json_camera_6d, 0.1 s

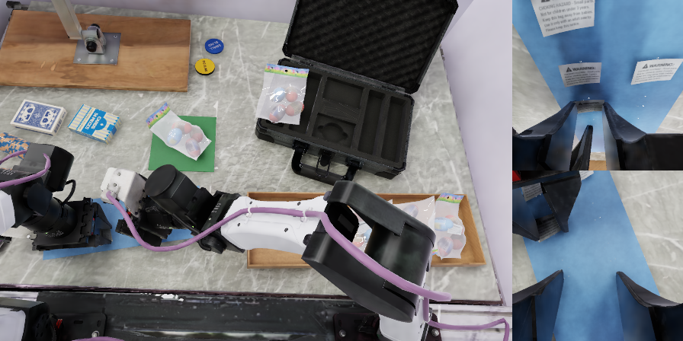R -231 94 690, -87 6 49, 18 -89 42, 53. L -297 123 678, -2 41 91, -8 -91 41, 26. Camera 707, 9 -40 -91
{"right": {"position": [-0.231, 0.094, 0.690], "rotation": [-0.464, -0.449, -0.763, 0.178, -0.891, 0.417], "gripper": 0.053}, "left": {"position": [-0.297, 0.123, 0.678], "rotation": [-0.997, 0.064, -0.046, -0.078, -0.911, 0.406], "gripper": 0.026}}

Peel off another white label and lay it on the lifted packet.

{"right": {"position": [-0.226, 0.104, 0.700], "rotation": [-0.502, -0.456, -0.735, 0.178, -0.886, 0.427], "gripper": 0.052}, "left": {"position": [-0.294, 0.119, 0.666], "rotation": [-0.997, 0.057, -0.044, -0.070, -0.908, 0.414], "gripper": 0.020}}
